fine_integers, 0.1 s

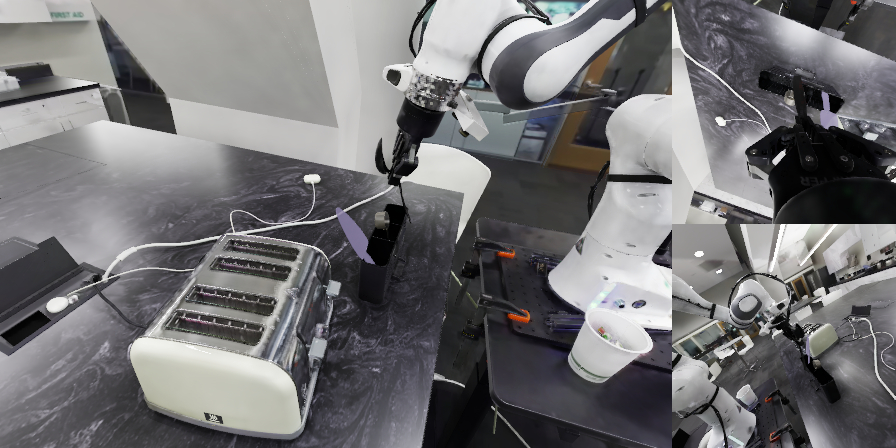R 440 16 254, 21 -13 -97, -21 96 -18, 14. Camera 395 639 550, 21 -80 -56, -96 -28 4
44025,1621,25417,-3386,29128,-2319,1401

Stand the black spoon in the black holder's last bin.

44667,-2467,27695,-1491,28362,-1363,0
